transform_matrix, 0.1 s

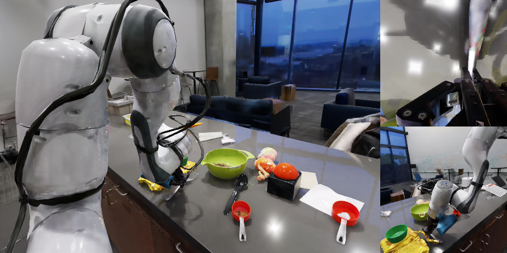R 455 251 23, 40 7 -91, -15 99 1, 8. Camera -34 -334 537, 66 68 -32, 71 -71 -6
matrix: -0.905 -0.154 0.398 0.455 -0.136 0.988 0.072 0.251 -0.404 0.011 -0.915 0.023; gripper: 0.008

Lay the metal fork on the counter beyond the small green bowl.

matrix: -0.896 -0.146 0.419 0.471 -0.133 0.989 0.059 0.257 -0.424 -0.003 -0.906 0.021; gripper: 0.000
